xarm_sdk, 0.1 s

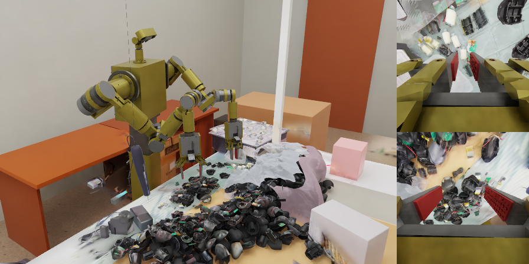R 431 -358 145, 4 2 -100, -88 -47 -4, 74. L 514 90 68, 8 -10 -99, -72 -70 1, 21. Camera 941 -1679 874, -32 88 -34, 94 34 0
right.set_servo_cartesian([430.9, -357.6, 144.8, -177.4, 0.2, -62.1])
right.set_gripper_position(762)
left.set_servo_cartesian([514.1, 90.1, 67.6, 179.5, -7.4, -45.7])
left.set_gripper_position(216)

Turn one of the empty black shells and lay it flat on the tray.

right.set_servo_cartesian([439.6, -299.6, 142.9, -176.9, 1.6, -76.2])
right.set_gripper_position(681)
left.set_servo_cartesian([514.1, 91.6, 63.9, 179.8, -8.0, -45.8])
left.set_gripper_position(209)
